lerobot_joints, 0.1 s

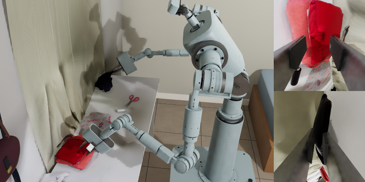R joints 144 -55 -101 -72 82 29 50, 764 -444 83, 84 32 -44, -48 4 -88, 13. L joints -132 -74 116 -109 -4 64 -107, 739 351 81, 63 -15 -77, 74 -19 64, 45. Base. Head 0 66. Camera 291 1530 1298, 12 -82 -56, -99 -14 0
{"right_j1.pos": 143.8, "right_j2.pos": -54.7, "right_j3.pos": -100.5, "right_j4.pos": -72.4, "right_j5.pos": 81.9, "right_j6.pos": 29.4, "right_j7.pos": 50.3, "right_grip.pos": 15, "left_j1.pos": -131.7, "left_j2.pos": -74.3, "left_j3.pos": 116.0, "left_j4.pos": -108.8, "left_j5.pos": -3.8, "left_j6.pos": 64.3, "left_j7.pos": -107.2, "left_grip.pos": 51, "forward.pos": 0.0, "left.pos": 0.0, "turn_left.pos": 0.0, "pan.pos": 0.0, "tilt.pos": 66.0}

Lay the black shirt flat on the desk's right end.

{"right_j1.pos": 141.4, "right_j2.pos": -54.1, "right_j3.pos": -100.1, "right_j4.pos": -74.3, "right_j5.pos": 81.7, "right_j6.pos": 29.0, "right_j7.pos": 51.2, "right_grip.pos": 0, "left_j1.pos": -131.7, "left_j2.pos": -74.3, "left_j3.pos": 116.0, "left_j4.pos": -108.8, "left_j5.pos": -3.8, "left_j6.pos": 64.3, "left_j7.pos": -107.2, "left_grip.pos": 50, "forward.pos": 0.0, "left.pos": 0.0, "turn_left.pos": 0.0, "pan.pos": 0.0, "tilt.pos": 66.0}
